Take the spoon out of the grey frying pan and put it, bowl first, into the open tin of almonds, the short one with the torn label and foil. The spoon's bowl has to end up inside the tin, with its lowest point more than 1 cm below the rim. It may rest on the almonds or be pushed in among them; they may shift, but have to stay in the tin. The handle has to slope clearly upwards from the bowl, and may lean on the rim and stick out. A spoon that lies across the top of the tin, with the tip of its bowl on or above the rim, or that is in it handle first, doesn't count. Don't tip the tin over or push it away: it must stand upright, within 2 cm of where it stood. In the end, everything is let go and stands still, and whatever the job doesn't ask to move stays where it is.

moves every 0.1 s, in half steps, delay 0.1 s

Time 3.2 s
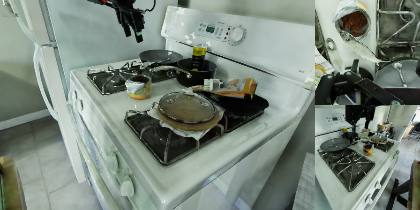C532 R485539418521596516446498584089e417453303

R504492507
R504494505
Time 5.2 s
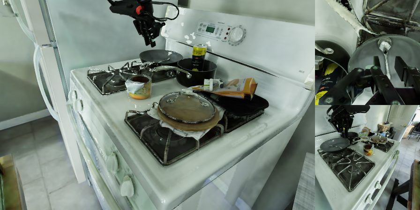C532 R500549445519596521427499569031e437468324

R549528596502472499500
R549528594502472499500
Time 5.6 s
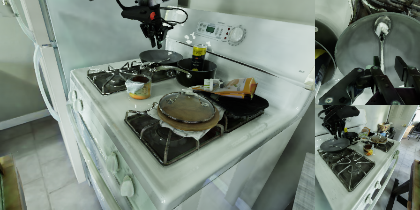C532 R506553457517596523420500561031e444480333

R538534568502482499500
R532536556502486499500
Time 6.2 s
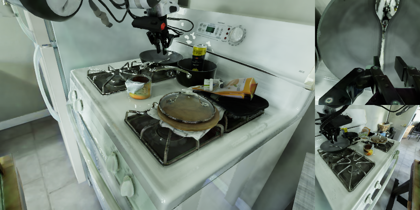C532 R511563466515596524418498557031e448495343

R516510520503492495500
R515508517501492496500
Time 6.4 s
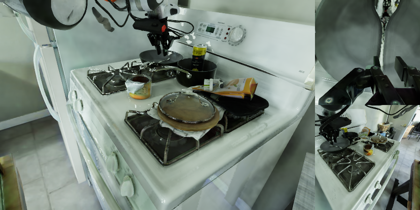C532 R511564468514596524418498557031e448498344

R512508515501492496500
R511510518501492496500
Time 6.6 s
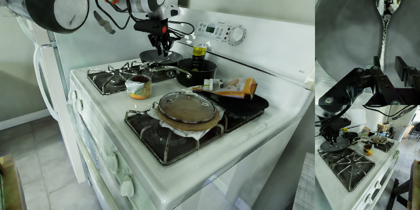C532 R512565468514596524418498557031e448499345

R511512518501492496500
R511510516501492496500
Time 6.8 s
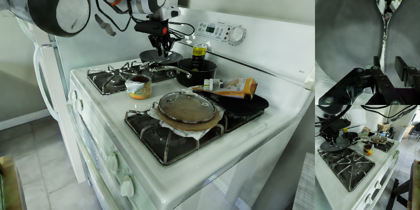C532 R512567469514596524417498556031e449501346

R510504512501492496500
R508500508501494496500
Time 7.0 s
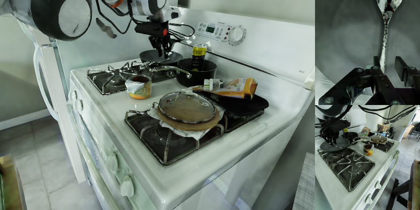C532 R513568469514596524417498556031e449502346

R508496506501494496500
R505494505501494496500
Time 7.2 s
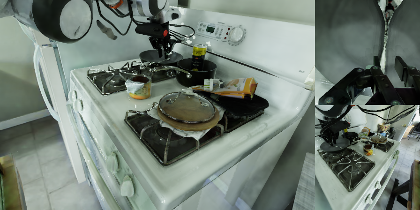C532 R513568470514596524417498556031e449503346

R505492505501492496500
R504494505501492496500
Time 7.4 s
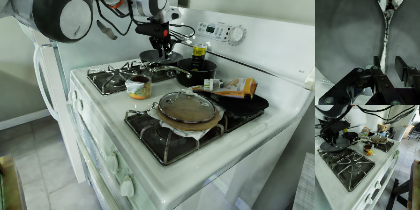C532 R513568470515596524417498556031e449503346

R504494505501494498500
R501496504
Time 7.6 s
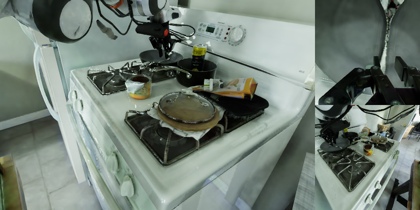C532 R513568470515596525416499555031e449503347

R501498504
hold
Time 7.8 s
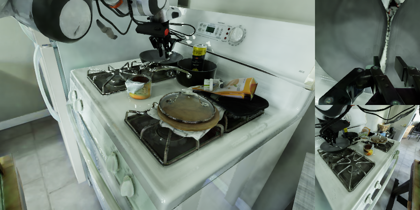C532 R514567470516596525416500554031e448503347

hold
R499500502
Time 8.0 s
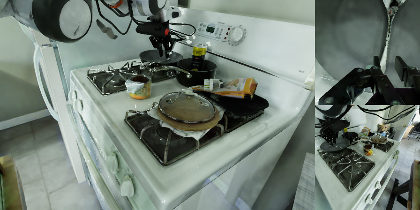C532 R514567470516596525416500554031e448503347

R499500502
R499502502
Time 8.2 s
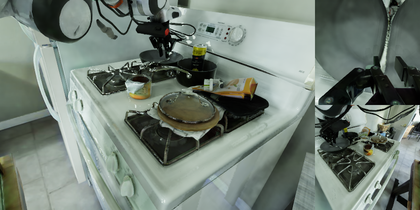C532 R514567470515596525416500554031e448503347

hold
hold
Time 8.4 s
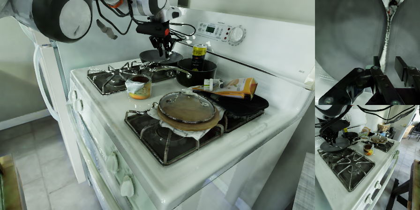C532 R514567470515596525416499554031e448503347

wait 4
R501504502
R502510506
R504514507501500498500
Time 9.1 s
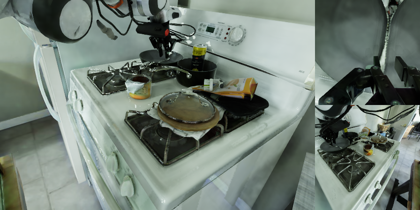C532 R514568470515596525416499554031e449504347

R505512509
R505514509
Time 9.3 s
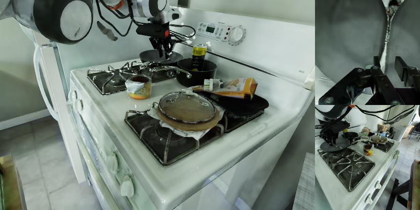C532 R514569471515595526416499554031e449504347

R505514509
R505514511503500497500
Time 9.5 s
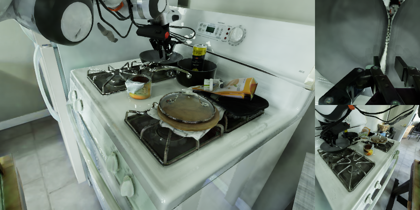C532 R514570471515595526416499554031e449505347

R505510511
R504512507
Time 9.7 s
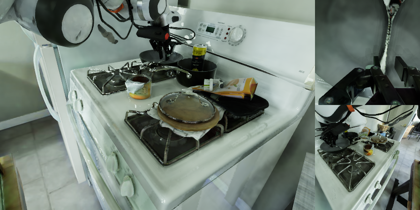C532 R514571472515595527416499554031e449506348

R503514503
R502516501
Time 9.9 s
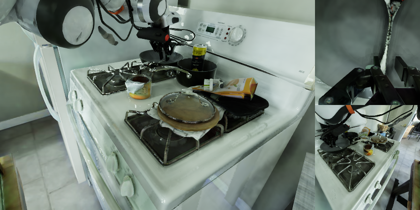C532 R514572473516595528416498554031e449506348

R502516499
R502516499
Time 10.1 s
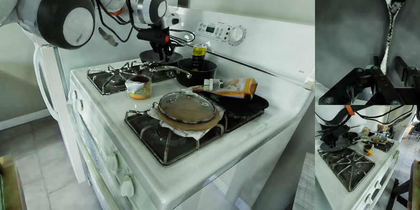C532 R514573473516595528416498554031e449507348

R499520498
R499526498
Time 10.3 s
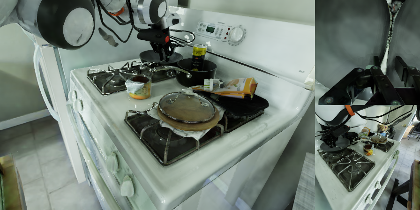C532 R515573473516595528416498554031e449507348

R499530498
R499536496
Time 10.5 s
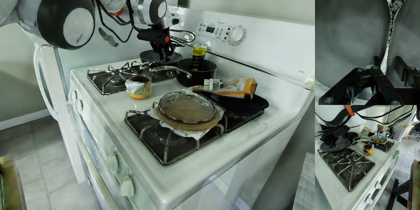C532 R515573473516594529416498554031e449507348

R500500500500500500500
hold
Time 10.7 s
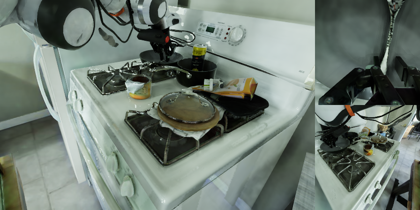C532 R515573473516594529416498554031e449507348

hold
hold
R500500500500500500469
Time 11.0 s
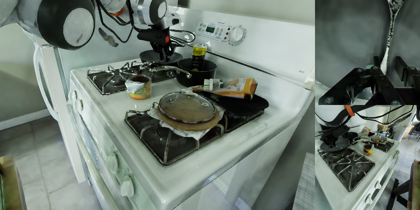C532 R515573473516594529416498554031e449507348

R500500500500500500469
R500502500500500500472
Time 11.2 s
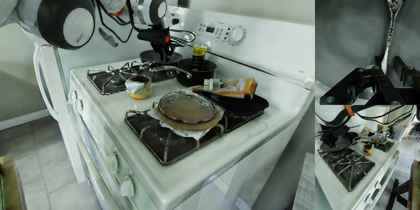C532 R515573473516594529416498554023e449507348

R499502498500500500482
R499502498500500500488
